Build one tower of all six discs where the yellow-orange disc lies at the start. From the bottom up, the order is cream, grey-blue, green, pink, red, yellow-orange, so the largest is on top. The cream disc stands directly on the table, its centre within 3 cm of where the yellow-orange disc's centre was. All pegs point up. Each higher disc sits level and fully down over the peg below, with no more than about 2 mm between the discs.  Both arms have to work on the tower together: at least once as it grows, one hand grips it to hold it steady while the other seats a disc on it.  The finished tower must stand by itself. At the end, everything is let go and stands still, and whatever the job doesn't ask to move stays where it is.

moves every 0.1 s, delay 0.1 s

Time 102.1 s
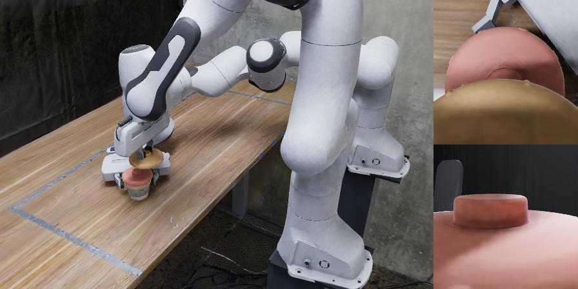C529 R438677507517517403401500483076e535613575 L447649500500600500546500589021e529524459

R503501498505499501500
R502501500504499501500
R502500501504499501500
R502500502504499501500
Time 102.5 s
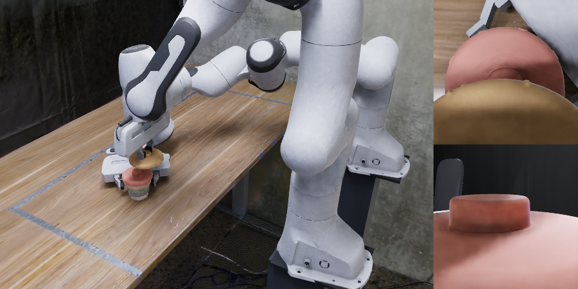C529 R439677506517517403401500483076e535613575 L447649500500600500546500589021e529524459

R502500502504499501500
R502500501504499501500
R502499500503499501500
hold
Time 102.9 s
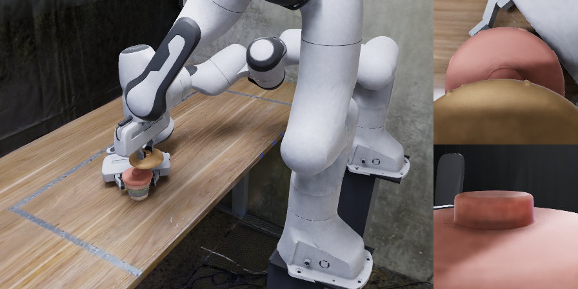C529 R439677506517520404402500482076e535611575 L447649500500600500546500589021e529524459

hold
hold
hold
hold
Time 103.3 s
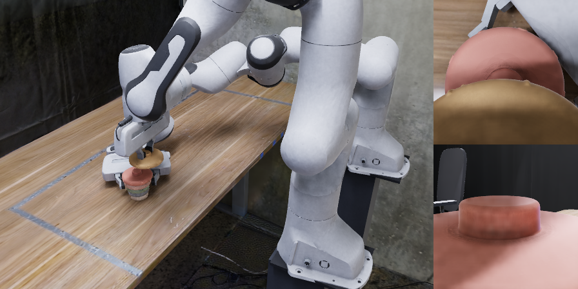C529 R439677506518522404402500482076e535610575 L447649500500600500546500589021e529524459

hold
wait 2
R499500500499501500495
R499500500499501500495
R499500500499500500491
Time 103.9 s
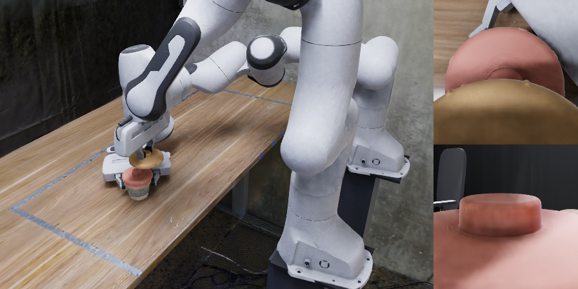C529 R439677506517522404402500482071e535610575 L447649500500600500546500589021e529524459

R500500500499500499491
R500500500499500499491
R500500500499500499491
R500500500499500499495
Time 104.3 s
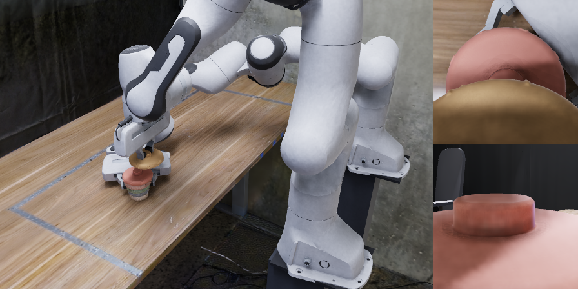C529 R439677506517522404402500482065e535610575 L447649500500600500546500589021e529524459

R500500500499500499495
R500500500499500499495
R500500500499500500506
hold
hold
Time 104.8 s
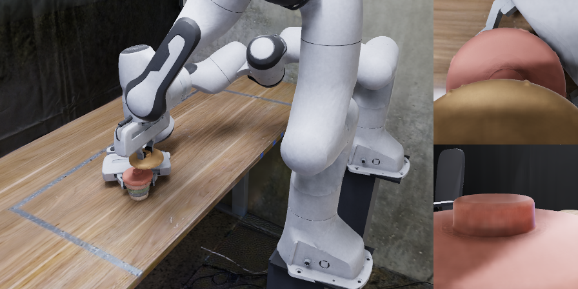C529 R439677506517521404402500483065e535610575 L447649500500600500546500589021e529524459

hold
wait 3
L495504503
L491509505
L484517509
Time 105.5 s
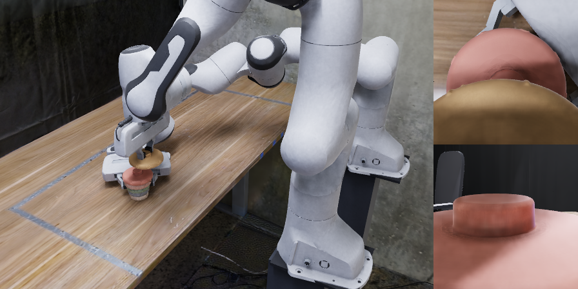C529 R439677506517520404402500483065e535610575 L447649500500600500546500589021e528525459

L479522512
L480520512
L481519512
L483517512
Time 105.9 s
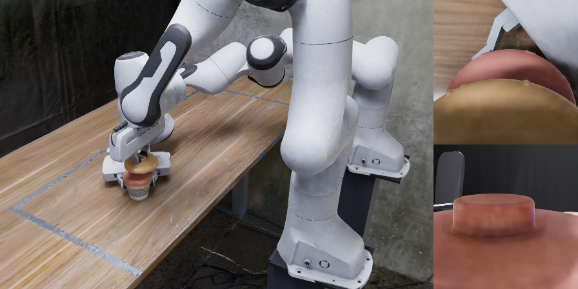C529 R439677506517520404402500483065e535610575 L442655503500600499546501589021e522527463

L487511510
L492506508
L495502506
L497500505
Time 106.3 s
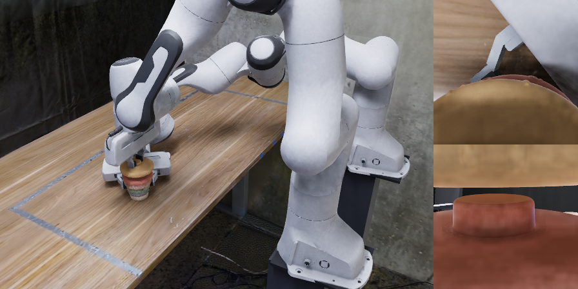C529 R439677506517520404402500483065e535610575 L439658504500600499546501589021e518529466

L499499505
L499499505
L500499504
L500500503
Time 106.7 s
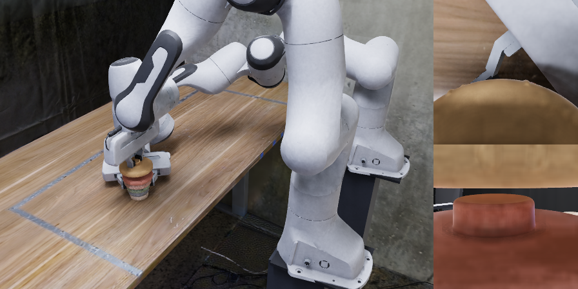C529 R439677506517520404402500482065e535610575 L439658504500600500546500589021e518530466

L501500502
L501502501
L500505500
L500506500
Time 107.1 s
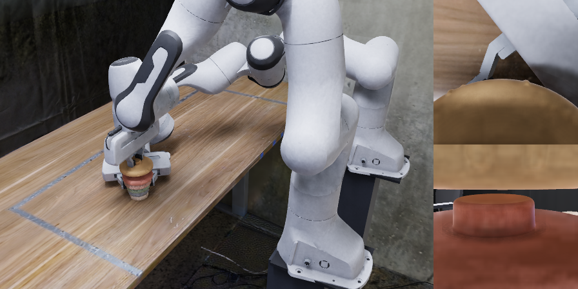C529 R439677506517521404402500482065e535610575 L439658505500600500546500589021e517530466

L500508500
L499508500
L499508500
L498508500
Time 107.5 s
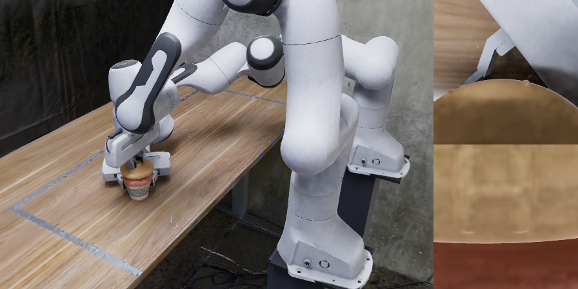C529 R439677506517521404402500482065e535610575 L439660505501600500546500589021e516531467

L498508500
L499508500
L499508500
L499506499
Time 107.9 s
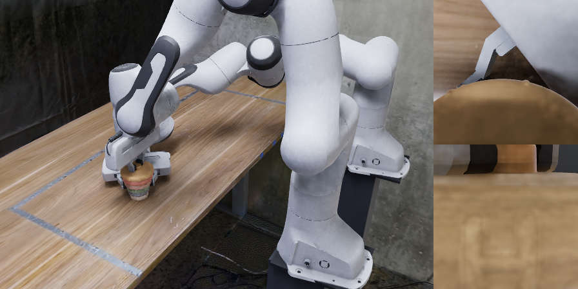C529 R439677506517521404402500482065e535610575 L439662505501600500546500589021e515531468

L499505499
L499504499
L499504499
L499503499
L499503499
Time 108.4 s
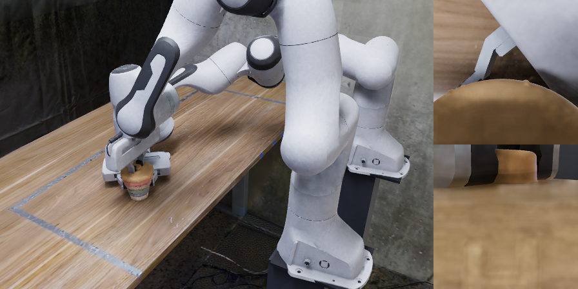C529 R439677506517521404402500482065e535610575 L439663505501600500546500589021e514532468

L499502499
hold
hold
hold
L500499499500500500540
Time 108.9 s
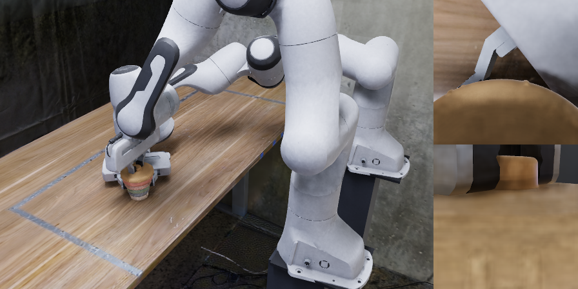C529 R439677506517521404402500482065e535610575 L439663505500600500546500589021e514532468

L500497499500500500540
L501497499500500500540
L502498500500500500523
L503491500499500499509
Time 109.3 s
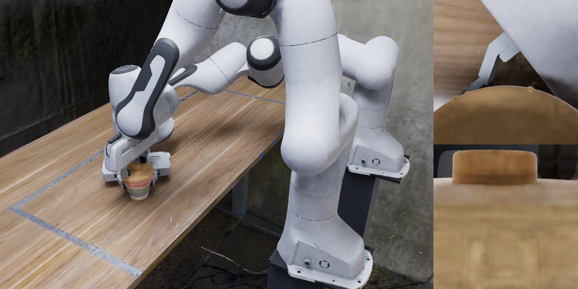C529 R439677506517521404402500482065e535610575 L438663505499600500546500589071e514532468

L503484500
R500500500500500499514 L504470499
R500500500500500499513 L506456498
R500500500500500499509 L516448493
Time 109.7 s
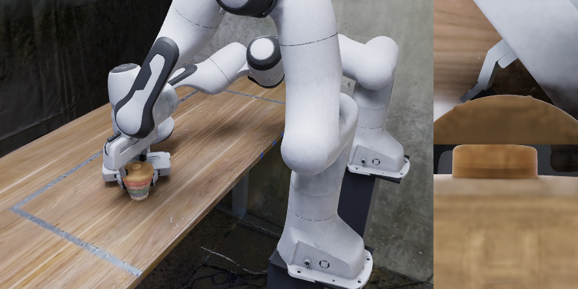C529 R439677506517521404402500482073e535610575 L437661506499600501546500589075e515531467

Re499495495 L524444488
R499499506e499495497 L536452482
R498497511 L547462476
R497495517 L548475474
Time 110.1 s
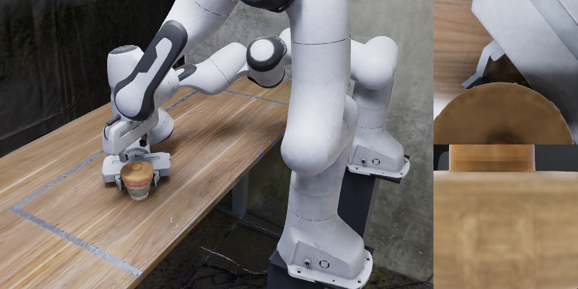C529 R439678506517521404402501482077e535611574 L440649505499600502546499589075e523527462

R497493521 L546483475
R496492524 L535487480
R497491526 L525490485
R496488531 L517491489
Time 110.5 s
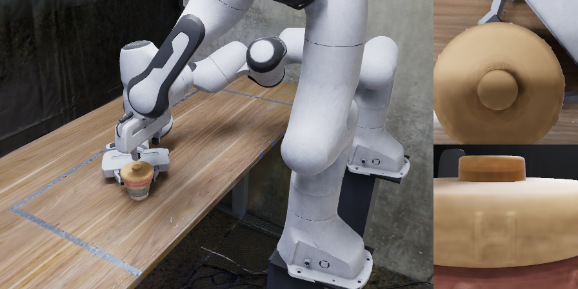C529 R438677512518521404402500482077e535611574 L448646501499600502547498588075e531523457

R496487533 L513492491
R497489527 L511492492
R497490525 L511492492
R498491521 L510492493
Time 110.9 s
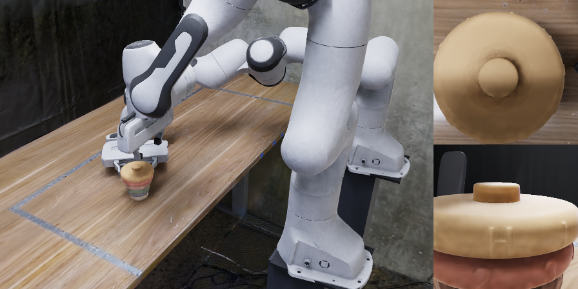C529 R436673520517521404402498482077e535611576 L450645500500600501547499588075e533523456

R498492519 L508494495
R499493517 L505496497
R499495516e500498499 L503499500
R500498511e499498498
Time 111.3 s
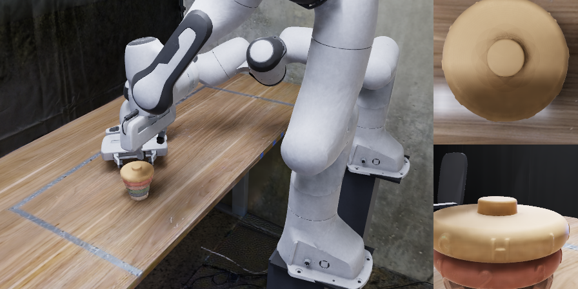C529 R435671525517521404402498482077e535611577 L452643498500600500546500589075e536522454

R500497510 L500502502
R499496507 L499502502
R499494508 L498502502
R498494510 L498502501
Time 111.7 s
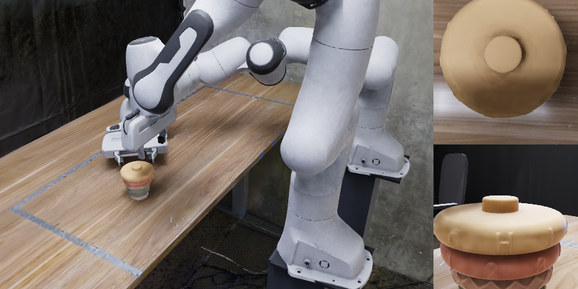C529 R435670528518521404402499482077e535612577 L453643498500600500546500589075e537522454

R499495509 L498502501
R499497506 L498502501
R500498503 L498502501
R500499502 L498502501
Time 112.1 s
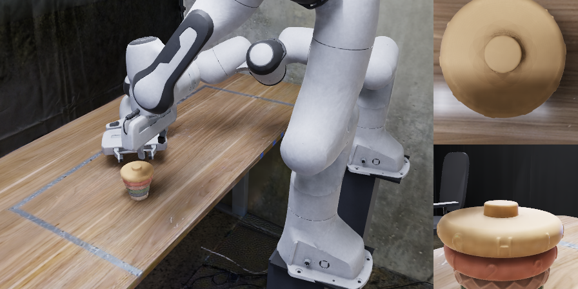C529 R435669530518521404402498482077e535612577 L453643498500600500546500589075e536522454

L498501501
L497501501
L497500501
L497500501
